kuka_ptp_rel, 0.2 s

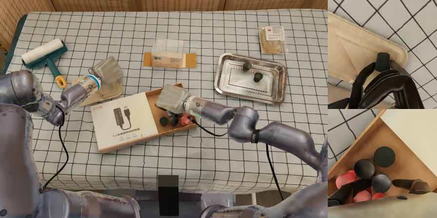R joints 37 -109 45 -79 -142 -6 -6, 363 14 27, -8 4 -100, 41 91 0, 33, tips -2 95 118, -16 123 141, -25 79 102, -36 79 79, -53 78 71. L joints -64 -96 29 -57 53 58 36, 489 257 15, 0 0 -100, 73 -68 0, 23, tips 32 94 112, 60 115 132, 54 77 86, 61 79 67, 72 81 52. Camera -3 -1 860, 41 4 -91, 7 -100 -2

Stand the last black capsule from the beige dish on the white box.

R: PTP_REL {A1 -0.04, A2 -0.04, A3 0.02, A4 -0.04, A5 -0.01, A6 -0.06, A7 -0.03}
R: GRIP(39.6)
L: PTP_REL {A1 -0.08, A2 0.25, A3 -0.02, A4 -0.23, A5 -0.04, A6 0.09, A7 0.13}
L: GRIP(0.0)
